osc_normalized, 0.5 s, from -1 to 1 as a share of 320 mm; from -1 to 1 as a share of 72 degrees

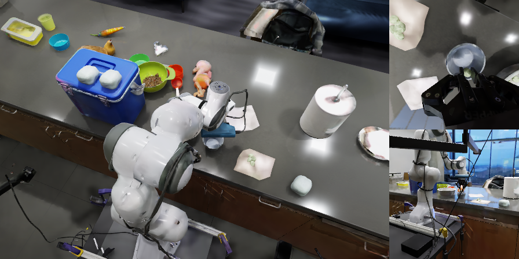R 470 -91 81, 0 0 -100, -30 95 0, 23. Camera -138 -203 1141, 49 16 -86, 32 -95 0

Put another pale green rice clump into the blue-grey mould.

[-0.003, -0.002, -0.076, 0.000, 0.000, 0.000, 0.47]
